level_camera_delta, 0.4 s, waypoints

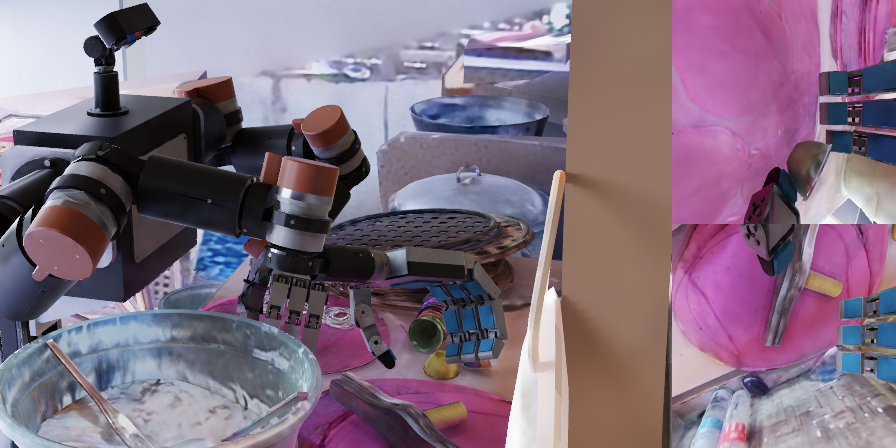R 111 651 1383, 8 93 -36, -98 1 -21, 74, tips -100 -53 143, -123 -146 145, -94 -160 142, -66 -176 139. L -125 787 1705, -23 91 -36, 52 -19 -83, 42, tips -100 61 139, -105 124 139, -71 128 132, -43 140 126. Camera 825, 0 32 95, 100 0 0

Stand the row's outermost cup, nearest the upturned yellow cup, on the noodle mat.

R500500500500500500504t500500500i501501500m501501500r501501500 L502498505500500500521t500498501i497505501m491515506r492515508
